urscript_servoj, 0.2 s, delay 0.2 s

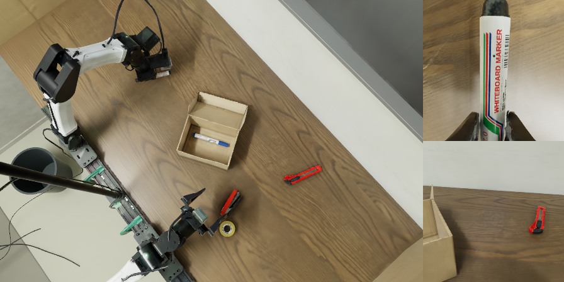R joints -1 1 0 -4 -3 -5, 247 -250 185, 99 4 -11, 4 -100 7, 97. L joints 6 110 73 -43 8 30, 381 276 51, 16 -11 -98, -41 -91 4, 15. Camera 215 -277 1225, 15 17 -97, 77 -64 0
servoj([-0.0100, 0.0250, 0.0028, -0.0698, -0.0573, -0.0880]) # right
rq_move(0) # right
servoj([0.1022, 1.9274, 1.2773, -0.7524, 0.1437, 0.5257]) # left
rq_move(217) # left

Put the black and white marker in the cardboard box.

servoj([-0.0383, 1.7092, 1.4371, -0.9340, 0.1950, 0.5146]) # left
rq_move(232) # left
